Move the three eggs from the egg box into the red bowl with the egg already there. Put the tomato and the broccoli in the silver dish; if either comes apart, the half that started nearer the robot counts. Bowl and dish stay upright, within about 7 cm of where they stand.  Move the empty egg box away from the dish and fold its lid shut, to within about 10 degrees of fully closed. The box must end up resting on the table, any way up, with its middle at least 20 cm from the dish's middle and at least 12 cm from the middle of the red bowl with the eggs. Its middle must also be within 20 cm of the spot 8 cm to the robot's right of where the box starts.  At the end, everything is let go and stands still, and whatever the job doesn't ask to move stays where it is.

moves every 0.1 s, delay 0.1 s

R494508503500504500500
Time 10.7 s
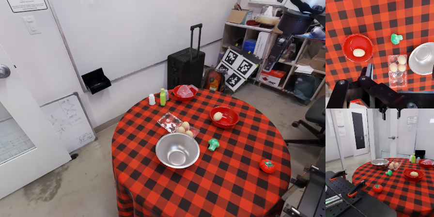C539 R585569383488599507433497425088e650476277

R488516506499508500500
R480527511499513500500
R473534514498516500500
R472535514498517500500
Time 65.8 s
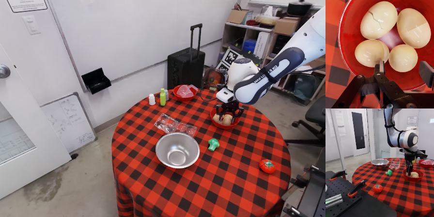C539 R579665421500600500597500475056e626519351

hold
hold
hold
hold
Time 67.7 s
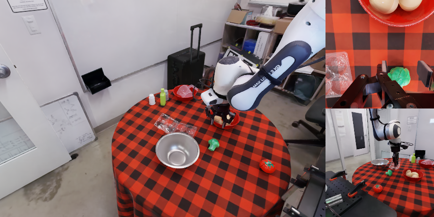C539 R559653400507600507583498444050e612506337

R486498464506516496500
R491496472505512497500
R492496474505511497500
R495497479505511497500
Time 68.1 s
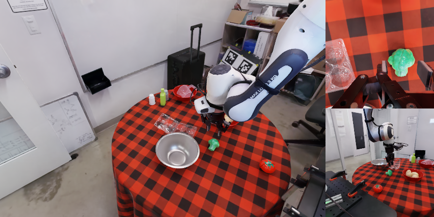C539 R553655391510599509575498434050e606505333

R497498480505510497500
R497498481504509497500
R501497486503506498500
R503499490503505498500
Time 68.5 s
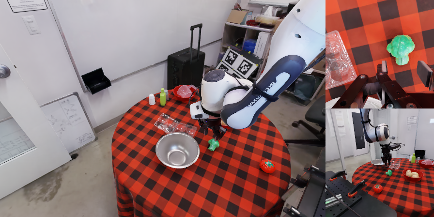C539 R549656386513598512569499427050e601505330

R505501493502503498500
R505502493502503498500
R504504493502502499500
R503505493
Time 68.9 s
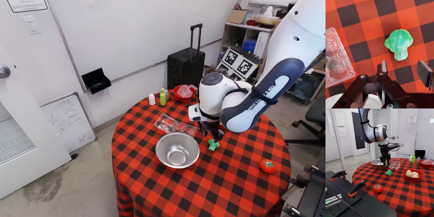C539 R548657383514598512566500425050e599506328

R502505493502502499500
R502504494
R503502496
R504500499
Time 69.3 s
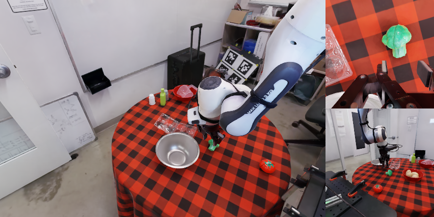C539 R548659381515598512565500424050e598507328

R504498501
R504498501
R504498501
R504498500
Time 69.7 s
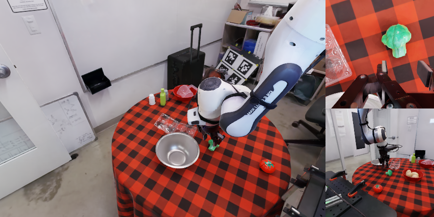C539 R548659382515598513564500423050e597507328

R503498499
R503498498
R502497498
R502497499
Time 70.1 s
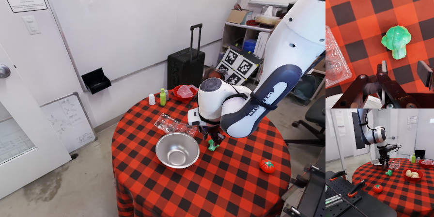C539 R548659381515598514564500424050e597507327

R501496499
R501496500
R501497500
R501498499
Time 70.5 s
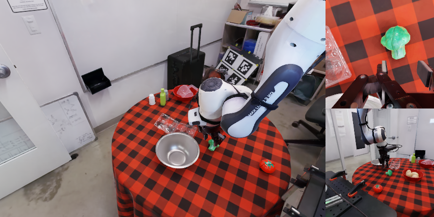C539 R549659381515598514564501423050e597506327

hold
hold
hold
hold
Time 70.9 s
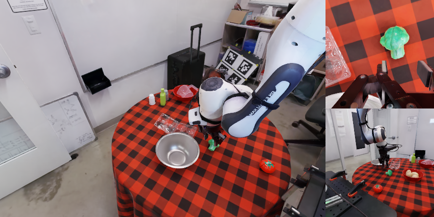C539 R549658381515598514564501424050e597507327

hold
R500515504
R501530508500499500500
R500532508
R499539509
R498542511
R497537510
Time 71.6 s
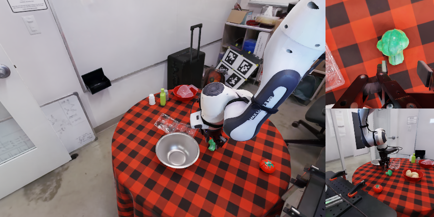C539 R552666381516598513565500424050e595510329

R497532508
R495523507
R493515507
R493510507
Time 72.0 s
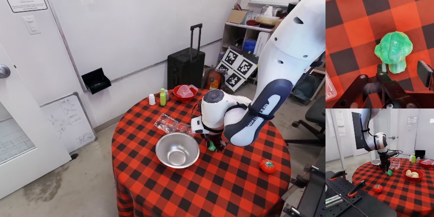C539 R553672382516598513565500424050e593514331

R493508507
R494508507501500500491
R494508506501500500491
R495508505500500500492
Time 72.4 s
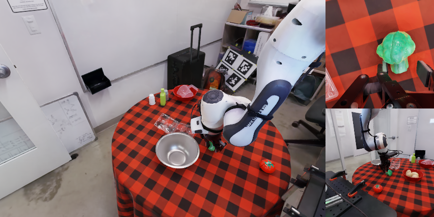C539 R552672383515598514565500424041e593515331

R496507503
R498505502
R499502501
hold
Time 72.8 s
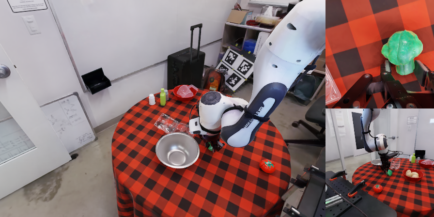C539 R551674384515598514565500424041e592517332

R501498499
R501497499
R501498499
R501498499500500500460
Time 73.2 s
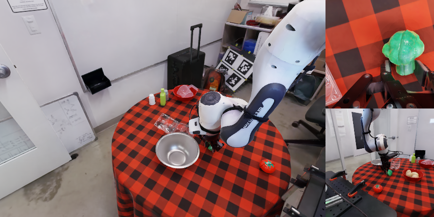C539 R550674384515598514565501424041e592518332

R501498498500500500460
R501498499500500500461
R501498499500500500470
R501498498500500500473
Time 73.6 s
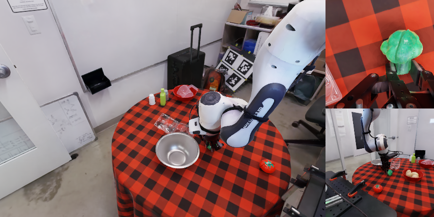C539 R550674384515598514565501424027e592518332

R501498498500500500473
R501498498500500500473
R501498498
R501498498
R501498498
R502498498
R502492496
R502487494
R499476493
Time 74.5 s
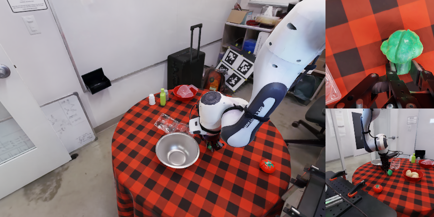C539 R551673383515598514565500424027e592516332

R497468492
R493453492
R491441491
R494452492
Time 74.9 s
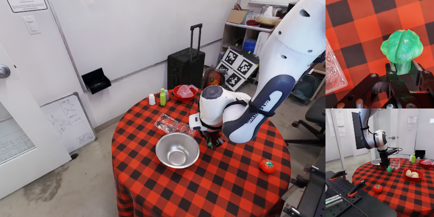C539 R548662382515598515565502424027e595510328

R499469493
R503487494
R505499495497499499490
R503503496497499499490
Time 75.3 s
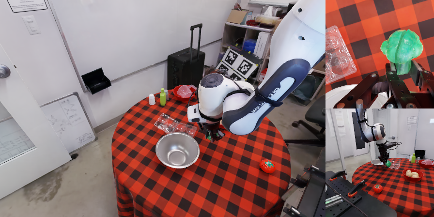C539 R548654381515598516565503424027e598503324

R502503498497499499490
hold
hold
R498501502
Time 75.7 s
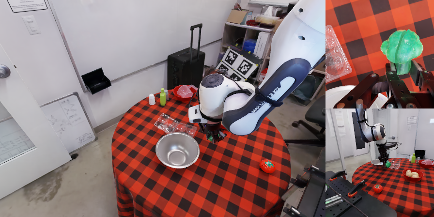C539 R549654380516598514565501424027e598503325

R497501502
R497501502
R497501502
R498501502
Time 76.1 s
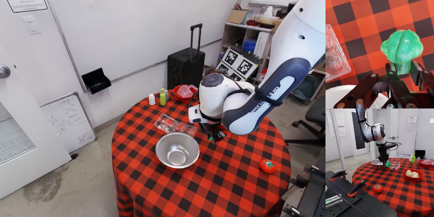C539 R548654380516598514566500424027e599503325

R498501502
R499502501
R499502501
R499502500
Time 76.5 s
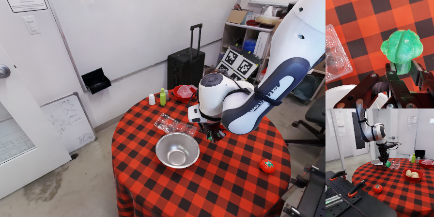C539 R548654381516598514565500424027e599503325

hold
hold
hold
hold
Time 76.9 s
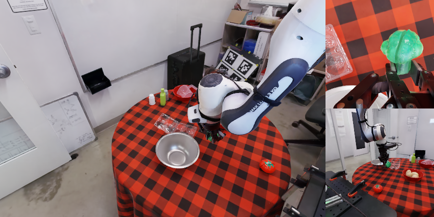C539 R548655381516598514565500424027e598504325

hold
R495492499500501500490
R489484499500502500490
R475483497500504500490
R464484496500505500490
R457486495501506500490
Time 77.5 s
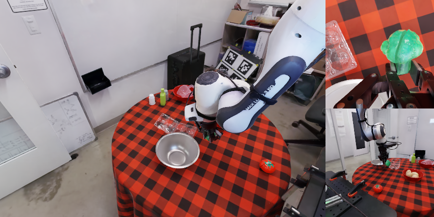C539 R544652380515598513564500423027e598504325

R467492496501505500490
R466500497501506499490
R464506498501507499490
R458509499501507499490
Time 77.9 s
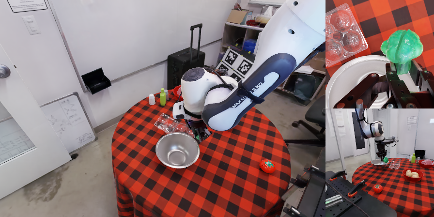C539 R532649378516598512561500421027e594505323

R466508501501506500490
R466515501501506500490
R466521502501507500490
R462526501501508500490
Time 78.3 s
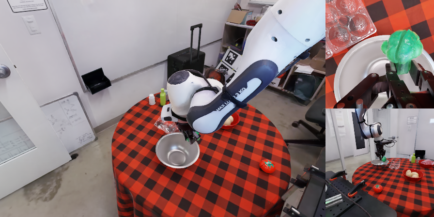C539 R521651376516598511557500418027e588512323

R470522502501507499490
R476528503501506499490
R482531505501505499490
R486532506501505500490
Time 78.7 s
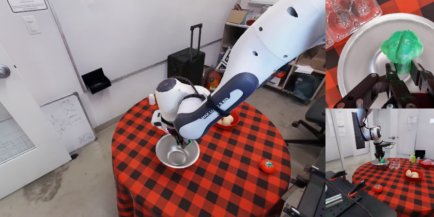C539 R513657375517598510554499416027e583519324

R489530506502505500490
R490526506502504500490
R492517506502503500490
R494514506502503500490
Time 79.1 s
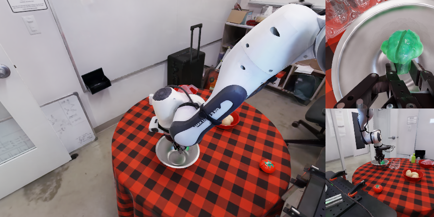C539 R510666375518598509551498414027e580527326

R496511506503503500490
R498511506503502500490
R499511506503502500490
R499512507503502500490
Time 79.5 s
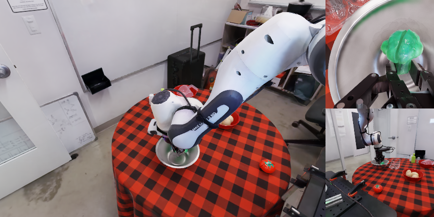C539 R510669375518598508551498414027e579529326

R499512507503502500490
R499511508503501500490
R498508508503501500490
R498505508503501500490
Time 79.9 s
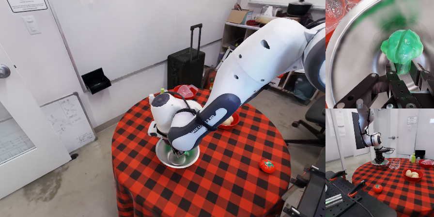C539 R510672374518598508550498414027e578532326

R499502508503501500490
R500501507503501500490
R500501507503501500515
R501501507503501500515
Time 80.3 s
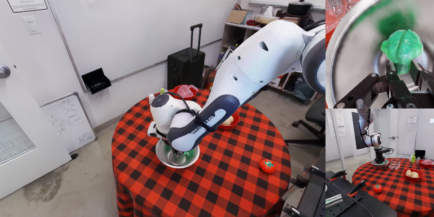C539 R509672375518598508550498414027e578532326

R500501505503501500515
R499502503502501501510
R499502502
R499502501
